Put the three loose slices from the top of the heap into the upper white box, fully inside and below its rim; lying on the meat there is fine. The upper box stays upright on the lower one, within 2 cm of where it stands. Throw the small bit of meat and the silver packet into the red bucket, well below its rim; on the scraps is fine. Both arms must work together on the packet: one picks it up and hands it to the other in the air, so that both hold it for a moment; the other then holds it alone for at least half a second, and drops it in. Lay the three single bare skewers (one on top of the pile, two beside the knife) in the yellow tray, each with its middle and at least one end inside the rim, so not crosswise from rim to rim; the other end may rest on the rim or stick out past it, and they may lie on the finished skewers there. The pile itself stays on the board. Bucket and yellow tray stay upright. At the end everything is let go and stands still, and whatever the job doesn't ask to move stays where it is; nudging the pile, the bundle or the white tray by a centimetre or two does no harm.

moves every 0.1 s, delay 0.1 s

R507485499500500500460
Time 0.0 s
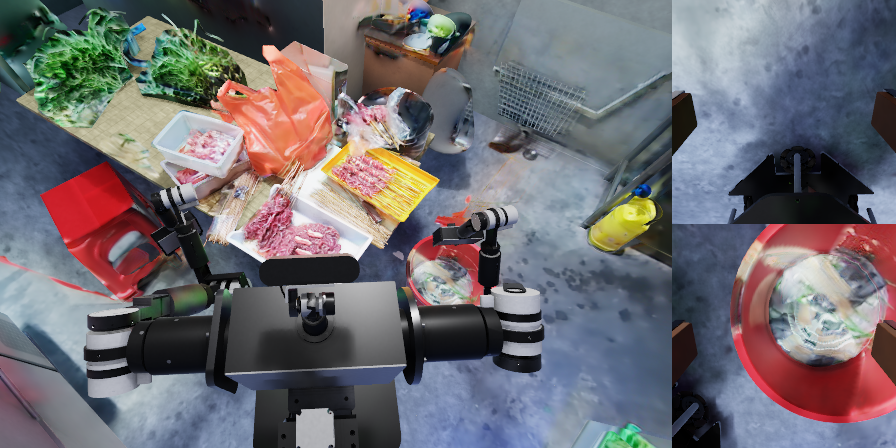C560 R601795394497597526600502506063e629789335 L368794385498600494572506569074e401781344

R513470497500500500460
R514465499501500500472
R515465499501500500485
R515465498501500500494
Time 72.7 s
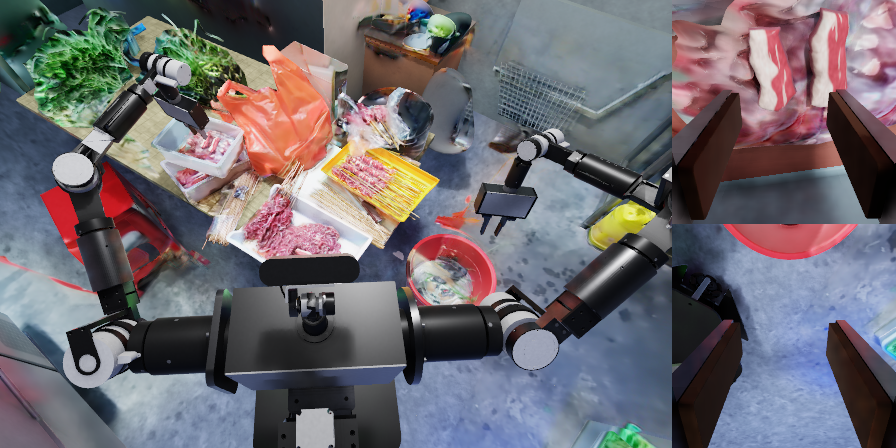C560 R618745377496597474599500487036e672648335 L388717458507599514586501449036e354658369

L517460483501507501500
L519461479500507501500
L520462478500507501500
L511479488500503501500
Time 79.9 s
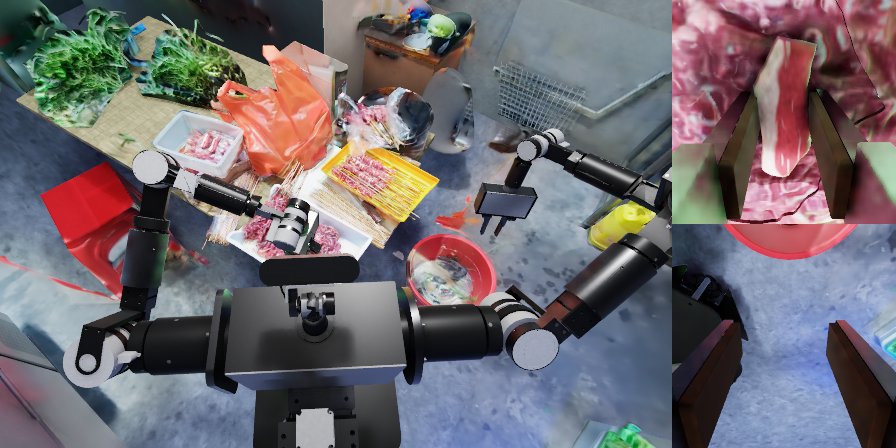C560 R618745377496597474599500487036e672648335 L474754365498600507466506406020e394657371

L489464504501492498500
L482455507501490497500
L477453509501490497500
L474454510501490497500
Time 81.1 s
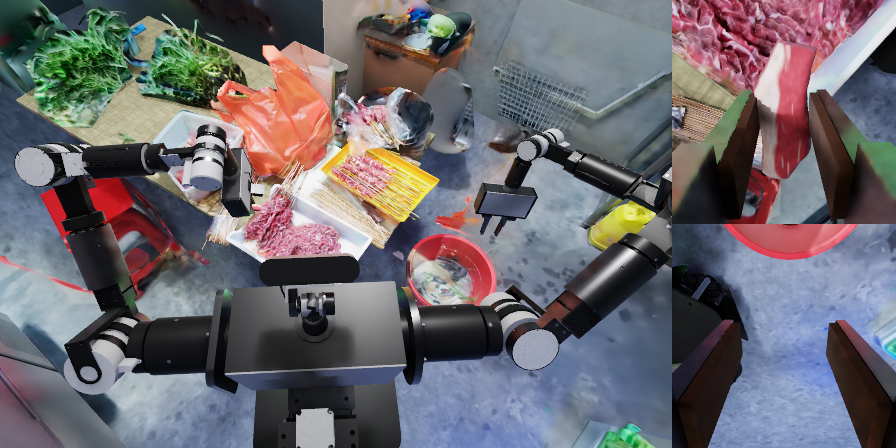C560 R618745377496597474599500487036e672648335 L442705376505599511508510401020e356639357

hold
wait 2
L501499510500496498500e499502501
L500498538499486494500e494506504
L493498573498473490500e490512507
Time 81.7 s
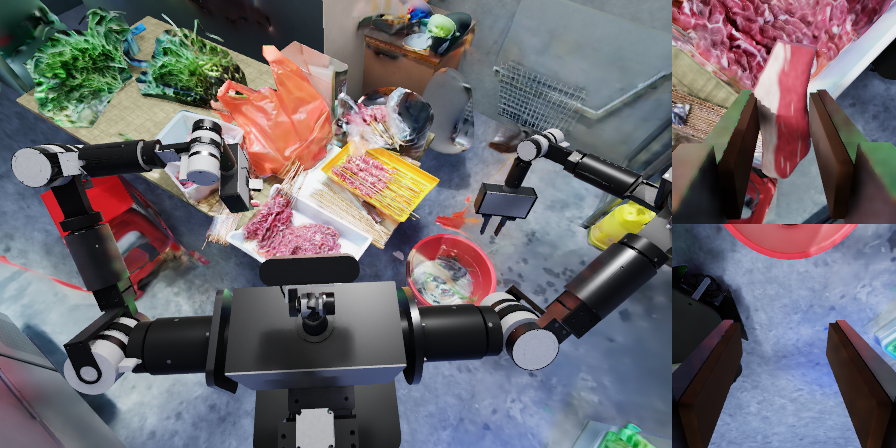C560 R618745377496597474599500487036e672648335 L441704383509599511518509402020e354641358

L478501601499463488500e486517509
L457506617500459488500e484521510
L435512618501458490500e483522510
L423517603502461493500e484520508
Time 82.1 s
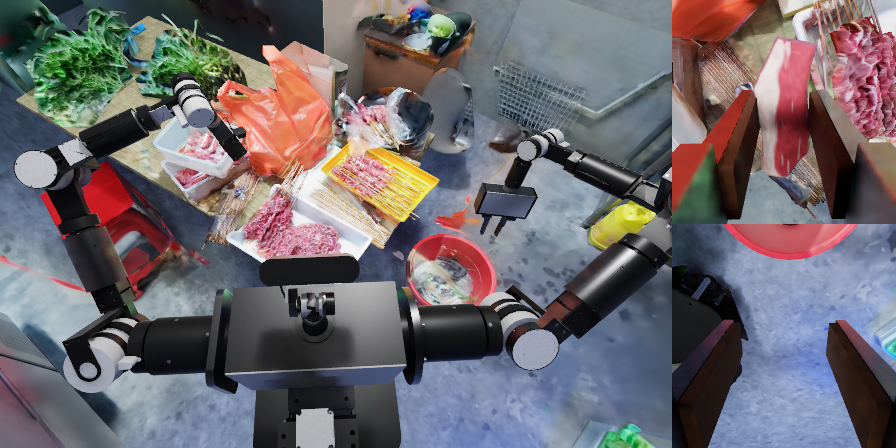C560 R618745377496597474599500487036e672648335 L422706431517596520572502431020e348648361

L426517579502469496500e487517506
L450511545502481498500e492511504
L482505515501493499500e496504501
L497501502
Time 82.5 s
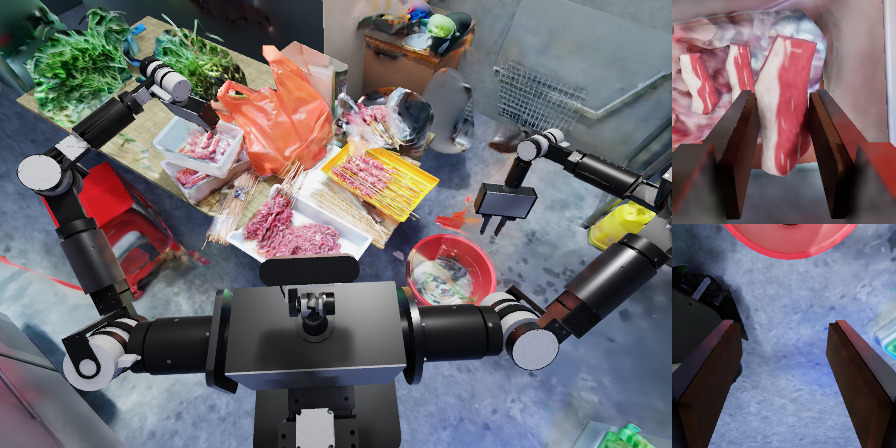C560 R618745377496597474599500487036e672648335 L400711452514595528590500456020e344654363

hold
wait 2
L500506501498500501500
L500512502497500501500
L501514502498500501500
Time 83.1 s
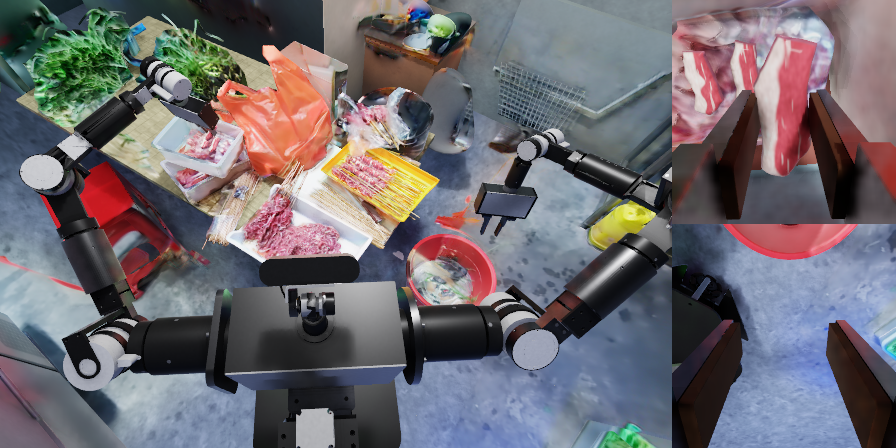C560 R618745377496597474599500487036e672648335 L400714453513596525590500456020e345655364

L501513501498500502500
L501513501497500502500
L501514502497500501500
L501514502497500501500
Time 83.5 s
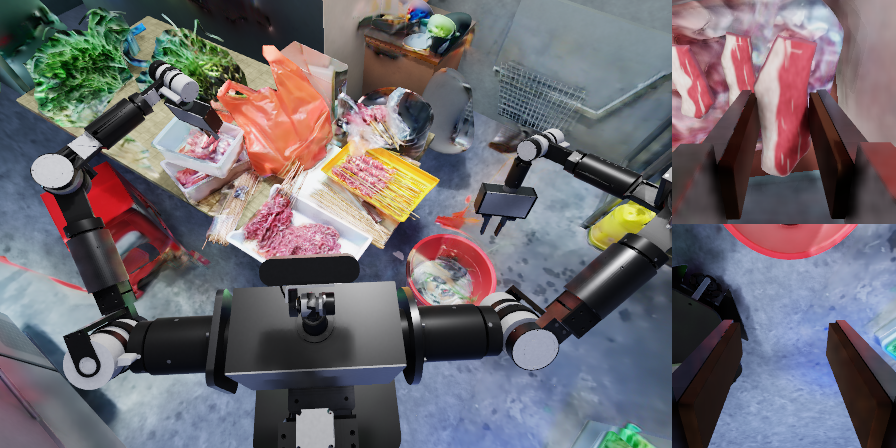C560 R618745377496597474599500487036e672648335 L400720453511597521590500456020e348657367

L500514501497500502500
L501514501497500502500
L501514502497500501500
L501514502497500501500
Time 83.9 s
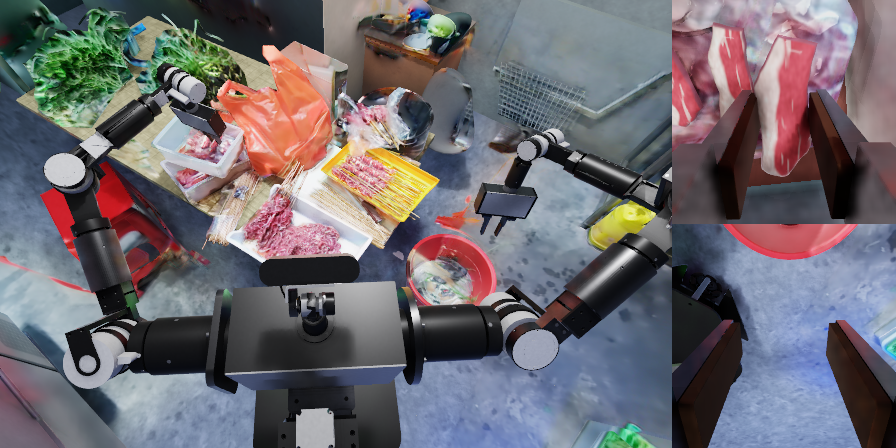C560 R618745377496597474599500487036e672648335 L400725454509598517590500456020e351660369

L501513501498500502500
L501510501
L501507501
L500503501500500500516
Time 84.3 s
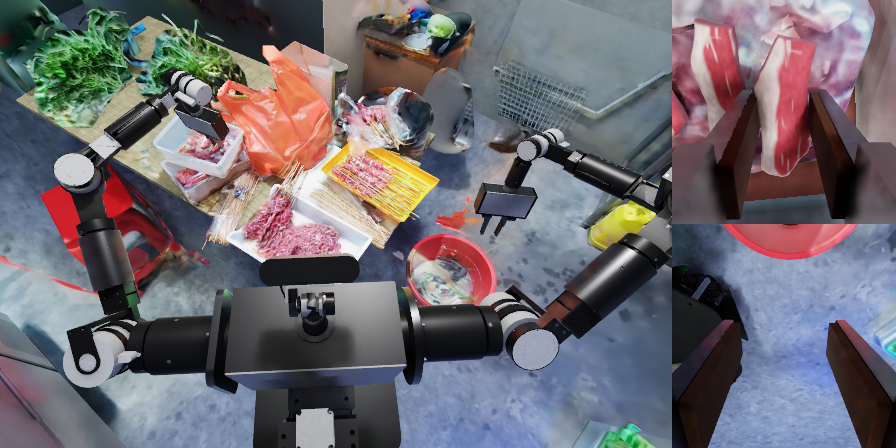C560 R618745377496597474599500487036e672648335 L400729454507598516590500456020e353662371

L500501500500500500516
L500500500500500500505
hold
hold
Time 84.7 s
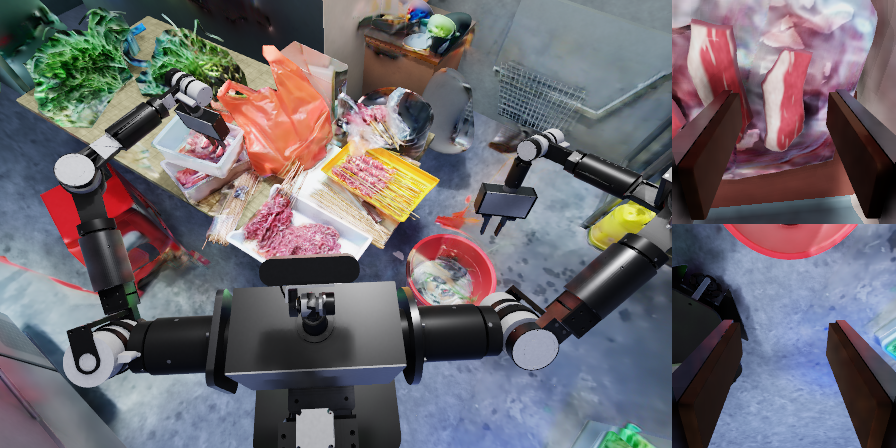C560 R618745377496597474599500487036e672648335 L400729455507598516590500456036e354661371

hold
L501492499500498500500
L501483499500495500500
L504471497502492500500
L508463494502491501500
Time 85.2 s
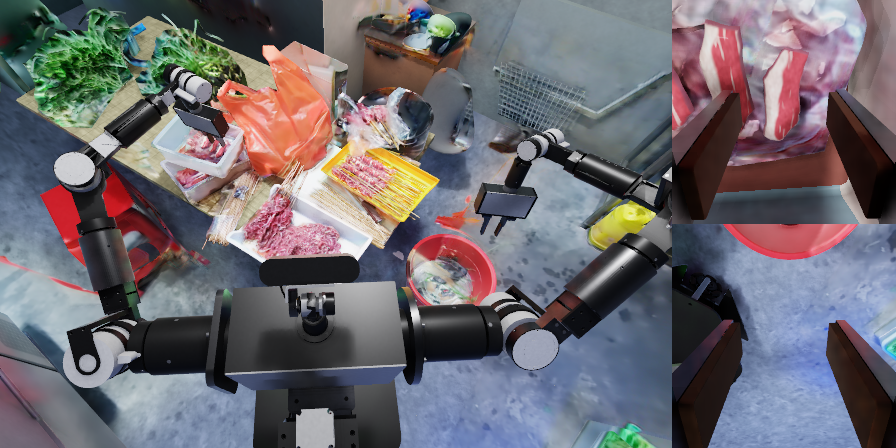C560 R618745377496597474599500487036e672648335 L402720453505598517593501464036e356657369

L511462491502491501534
L514463489503490501534
L516466486502490501513
L519467484502491501500
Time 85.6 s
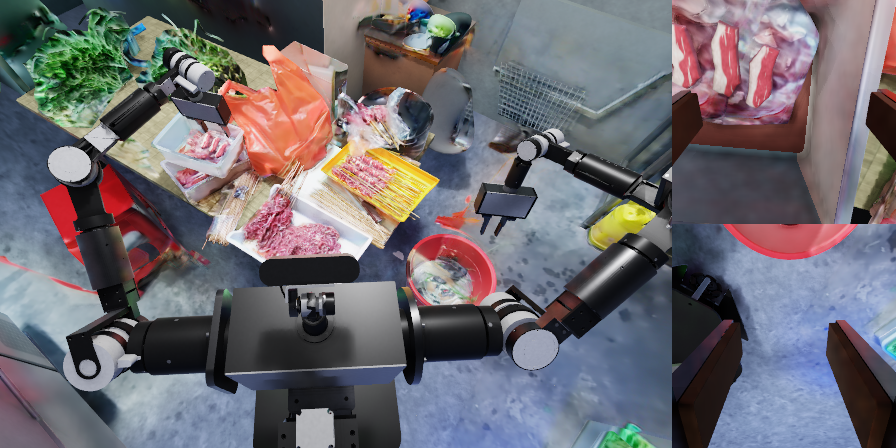C560 R618745377496597474599500487036e672648335 L407707449501598520597503477070e360649366

L511481492502495500500
L503495498
hold
hold
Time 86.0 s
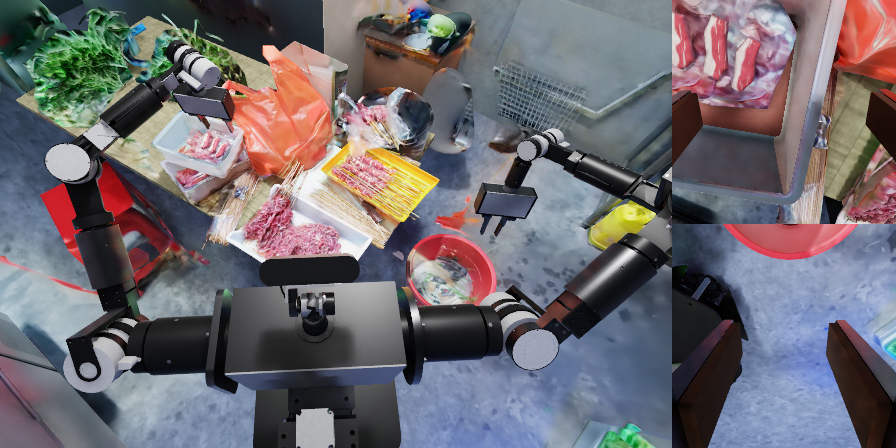C560 R618745377496597474599500487036e672648335 L410702447500598522598504481070e363645363

hold
Le502500500
L501501499499498500500e503501501
L503503497499495501500e505501502
L505504495499493501500e505501502
L506505494499491501500e506502502
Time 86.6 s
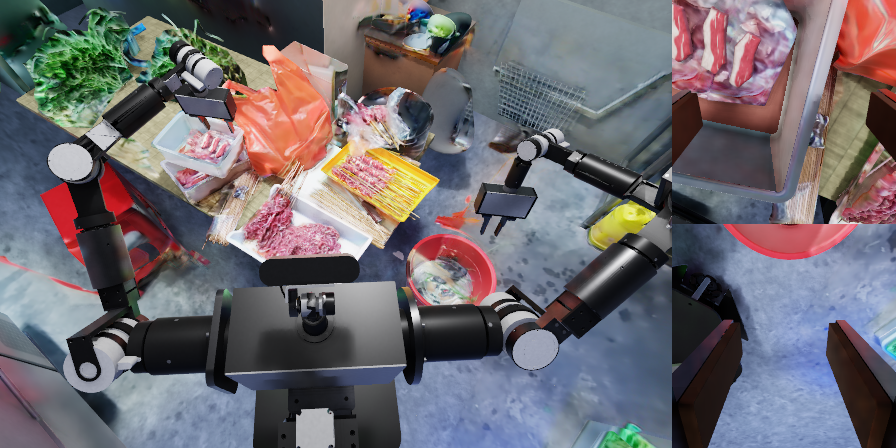C560 R618745377496597474599500487036e672648335 L411703445498598520599504491070e365646364

L507507493499488501500e507502502
L508508492499487501500e509502503
L509508491499486501500e510503503
L510509490499484502500e512503503
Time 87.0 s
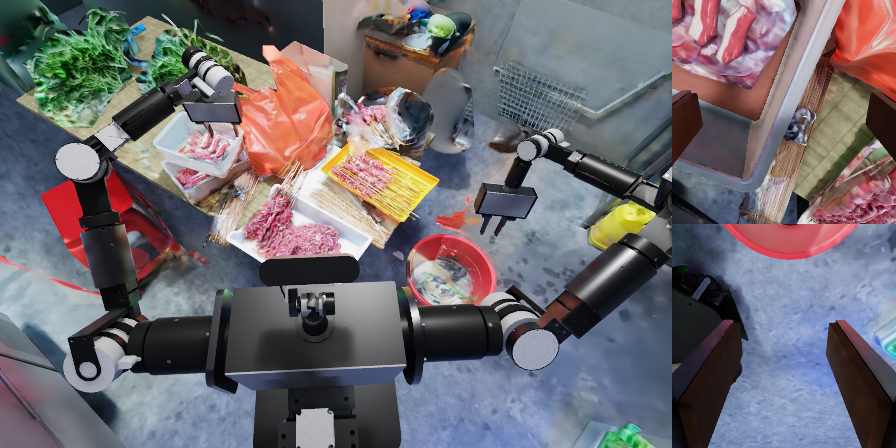C560 R618745377496597474599500487036e672648335 L415707442492598517599506513070e369647365

L510510489499483502500e513503503
L510510489500482502500e512504503
L510509488501482503500e512504503
L511509488502482503500e513504503
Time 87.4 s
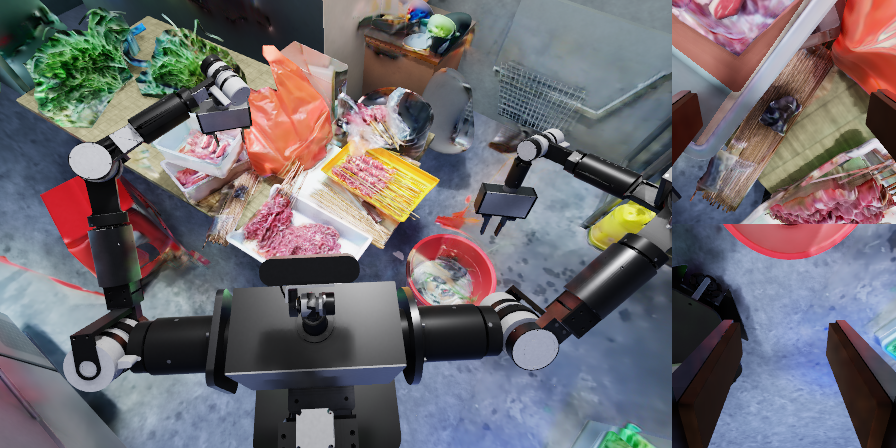C560 R618745377496597474599500487036e672648335 L419710437484598515592509537070e373648367

L511509488502481503500e513504503
L510509488502481503500e514505503
L510509488504481503500e513504502
L510509488504481503500e512504502
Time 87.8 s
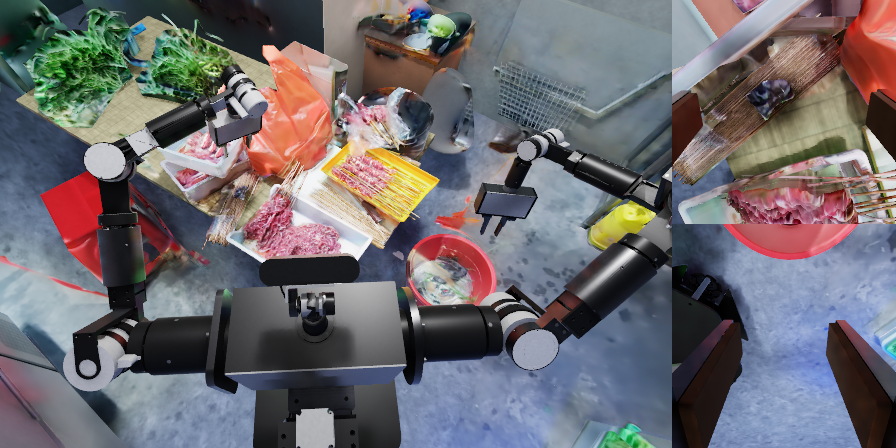C560 R618745377496597474599500487036e672648335 L423714432476596513576511564070e379650368

L509508488504482503500e513505502
L509507489505483503500e512505502
L508506490505484503500e511504502
L507506490505485502500e510504501
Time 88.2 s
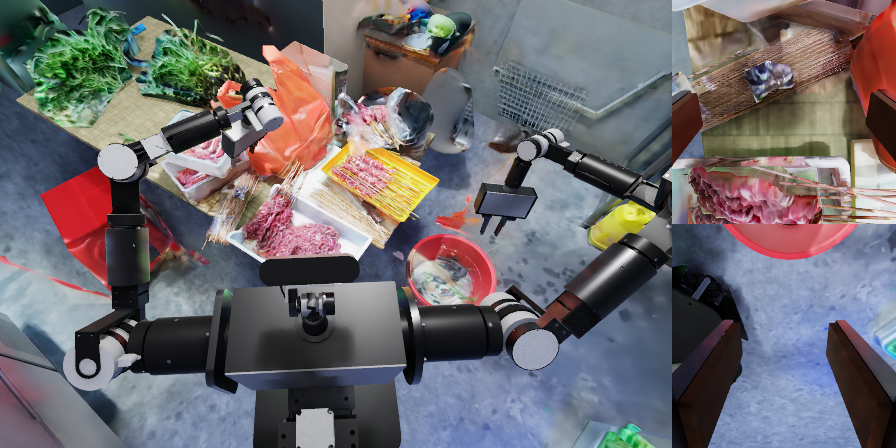C560 R618745377496597474599500487036e672648335 L428717427467594512553508585070e385652369

L507506491506486502500e509504501
L506505492505488502500e509504501
L506504493504490502500e509504501
L505503494504491502500e508503501
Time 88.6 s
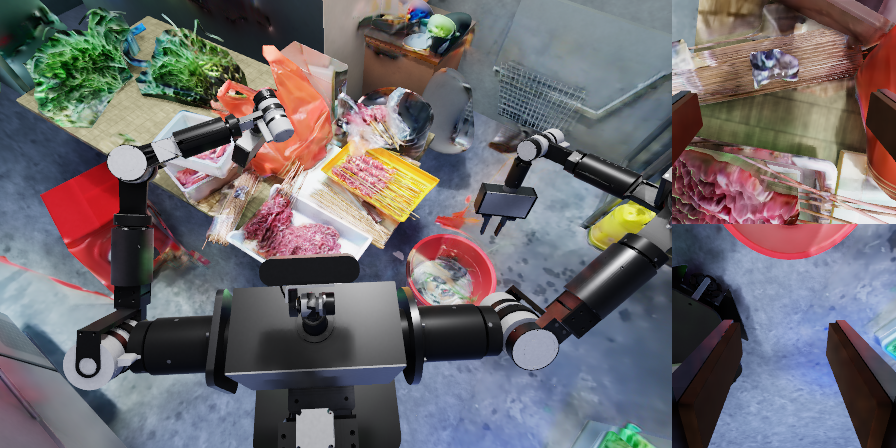C560 R618745377496597474599500487036e672648335 L430719424461591512536503593070e389653370

L504503495503493501500e505502500
L503502497502495501500e503501500
L501501498502497500500e502501500
Le499500500
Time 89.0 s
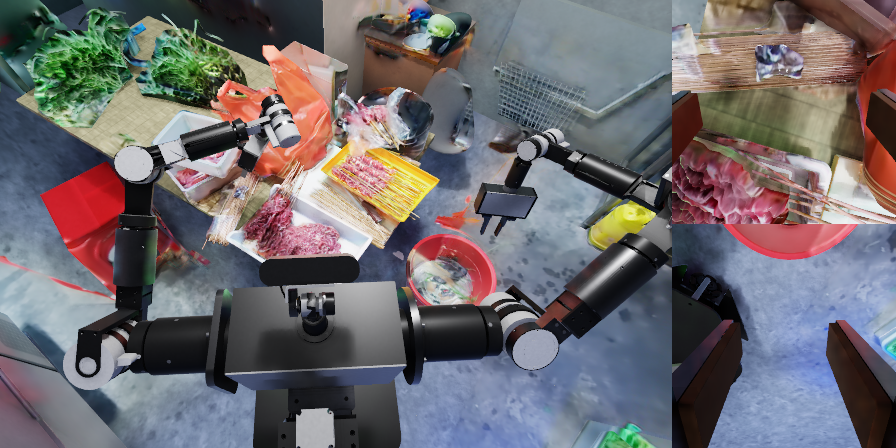C560 R618745377496597474599500487036e672648335 L431720423460591513530500595070e390654370

hold
hold
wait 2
L491520506500499501500e493509506
L470566516501497501500e474528518
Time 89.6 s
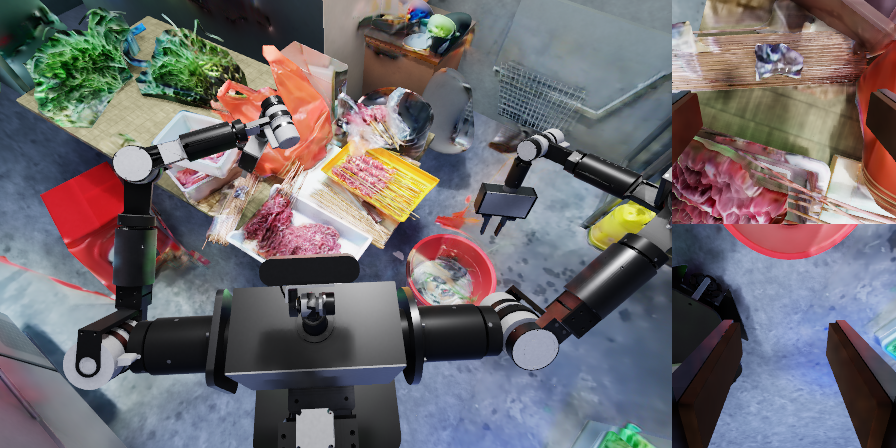C560 R618745377496597474599500487036e672648335 L428728425459590513529499596070e385659373

L455601513500496500500e458542523
L461583502498496500500e466536517
L483536498e486517507
L496507499
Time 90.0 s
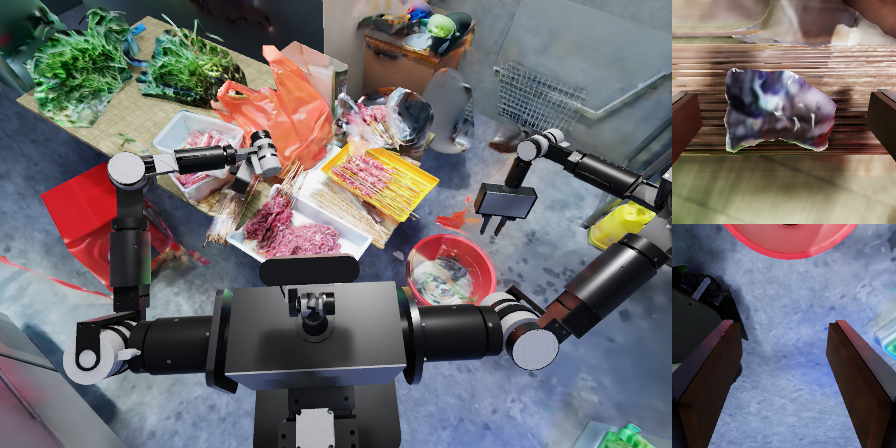C560 R618745377496597474599500487036e672648335 L416754426459591511525500597070e376668377

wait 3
L500501500
L500502500
L500502500
L500502500
L500502500
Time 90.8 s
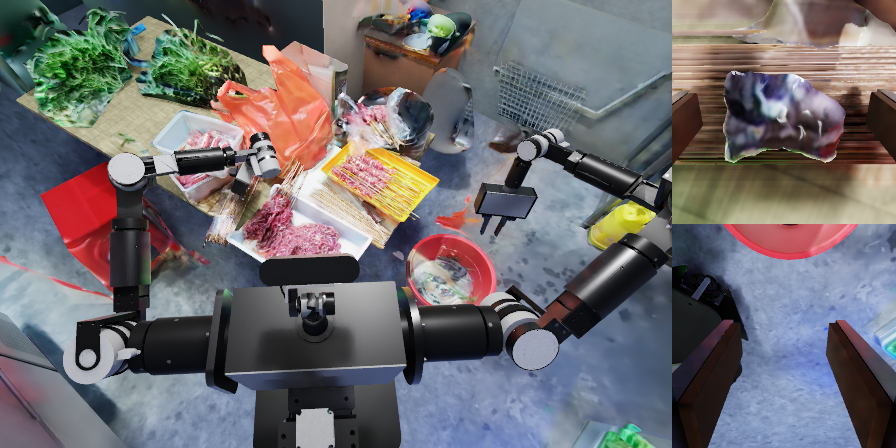C560 R618745377496597474599500487036e672648335 L416754426459591511525500597070e376669377

L500502500
L500502500
L500503500
L500502500
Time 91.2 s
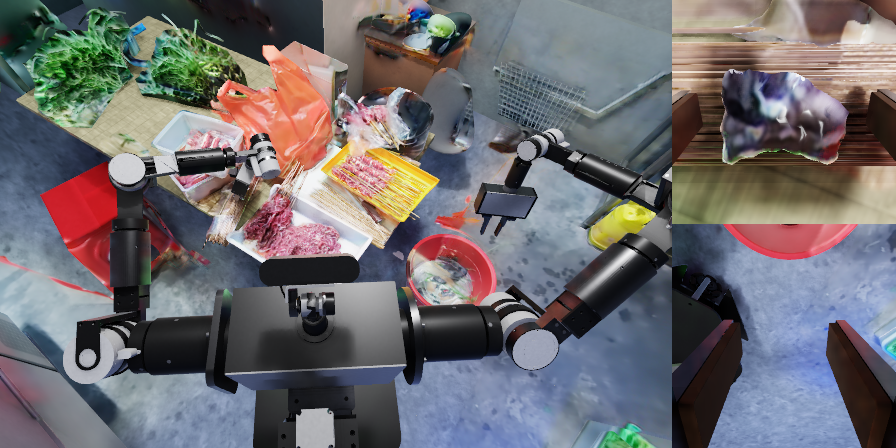C560 R618745377496597474599500487036e672648335 L416755426459591511525500597070e376669378

L500502500
L500502500
L500502500
L500502500
